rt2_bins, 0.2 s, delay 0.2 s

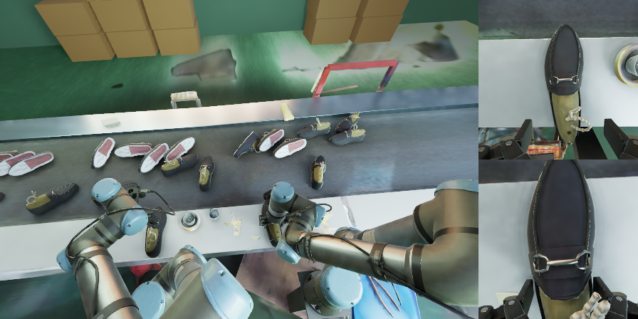R 276 -155 36, 0 0 -100, 0 -100 0, 76. L 276 406 140, 0 0 -100, 0 -100 0, 87. Camera -69 3 978, 63 -2 -78, -8 -100 -3

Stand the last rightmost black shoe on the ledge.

0 128 128 137 128 128 128 0 128 128 128 128 128 128 1
